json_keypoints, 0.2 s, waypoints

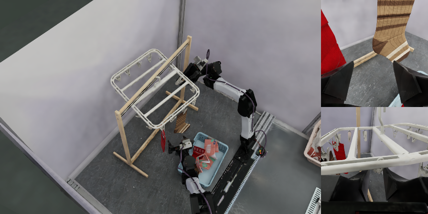R 470 -208 436, 36 91 22, 91 -39 13, 29. L 337 5 223, 81 -58 11, -58 -81 -2, 86. Camera 0 612 1563, 33 -45 -83, -80 -59 0
{"right": {"points": [427.3, -316.9, 409.8, 447.6, -198.4, 433.1, 492.3, -217.6, 439.7]}, "left": {"points": [240.6, 74.7, 210.9, 306.8, -37.8, 222.6, 368.2, 48.1, 224.4]}}

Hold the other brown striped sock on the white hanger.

{"right": {"points": [427.5, -317.0, 409.9, 448.8, -198.9, 433.5, 491.6, -217.3, 439.8]}, "left": {"points": [275.8, 51.7, 202.7, 317.7, -72.4, 211.4, 395.9, -0.4, 211.8]}}
